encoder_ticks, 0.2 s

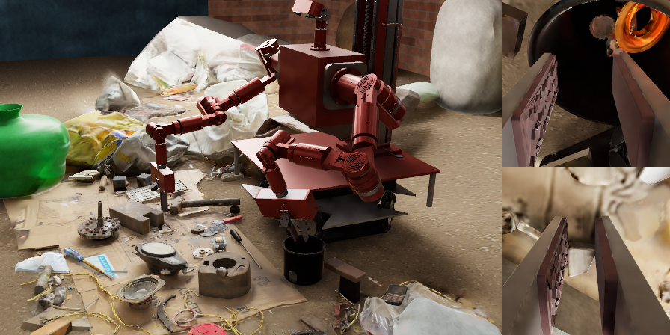R joints 153 -88 -117 -25 25 86 2, 505 -282 15, 0 0 -100, 12 -99 0, 13. L joints -132 -42 163 -115 -78 90 -105, 228 371 156, -42 -11 -90, 61 -77 -19, 26. Camera 866 1674 898, -33 -88 -34, -94 35 0
3790,1052,717,1763,2332,3022,2067,13,547,1565,3906,735,1159,3075,856,26

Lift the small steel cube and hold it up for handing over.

3801,1065,680,1694,2355,3084,2136,0,545,1564,3901,742,1153,3076,866,26
